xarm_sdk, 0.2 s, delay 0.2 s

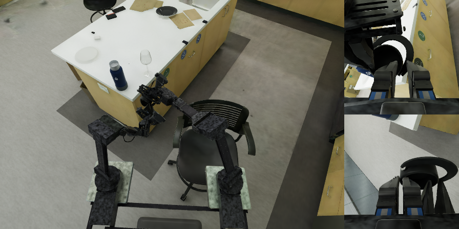R 454 173 232, 35 61 -71, -13 -72 -68, 5. L 430 127 188, 98 -10 -17, -19 -64 -75, 17. Camera -177 -20 1112, 51 1 -86, 2 -100 0
right.set_servo_cartesian([453.7, 172.7, 231.9, -136.3, -10.2, -19.5])
right.set_gripper_position(60)
left.set_servo_cartesian([430.1, 126.8, 187.9, -103.0, -40.0, -87.1])
left.set_gripper_position(210)

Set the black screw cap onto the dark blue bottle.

right.set_servo_cartesian([447.8, 178.2, 233.8, -136.1, -9.8, -18.9])
right.set_gripper_position(0)
left.set_servo_cartesian([431.2, 130.6, 186.1, -103.2, -40.2, -86.2])
left.set_gripper_position(214)
